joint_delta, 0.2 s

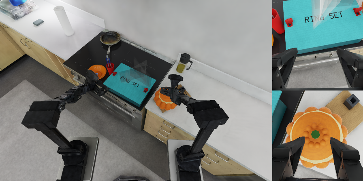R joints 11 15 34 -53 15 70, 435 -248 182, 55 -11 -83, -17 -98 1, 49. L joints 3 7 40 -91 35 123, 427 209 250, 61 -52 -60, -65 -76 0, 78. Camera -99 -23 1082, 51 2 -86, 5 -100 1

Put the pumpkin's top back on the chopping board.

R515400510670561342515 L500500500500500500501
